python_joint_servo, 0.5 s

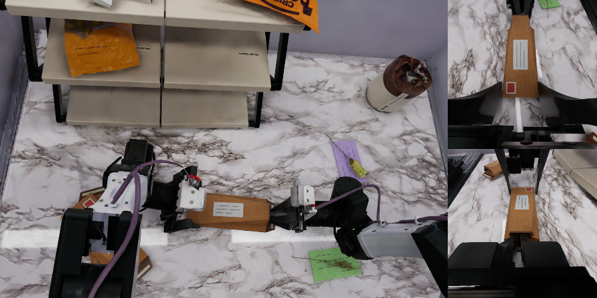R joints 25 121 39 57 -59 -22, 296 -14 20, 7 97 -21, 100 -7 -1, 5. L joints -5 118 62 -34 67 90, 315 139 18, -9 -91 -40, -99 10 0, 80. Camera 144 210 858, 35 -15 -92, -3 -99 15
right.servo_j([0.429, 2.108, 0.675, 0.993, -1.033, -0.391])
right.gripper.move(0.005)
left.servo_j([-0.091, 2.058, 1.079, -0.593, 1.164, 1.575])
left.gripper.move(0.080)

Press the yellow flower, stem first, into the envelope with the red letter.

right.servo_j([0.311, 1.862, 0.668, 0.361, -1.047, -0.744])
right.gripper.move(0.045)
left.servo_j([-0.096, 2.057, 1.089, -0.574, 1.150, 1.563])
left.gripper.move(0.067)
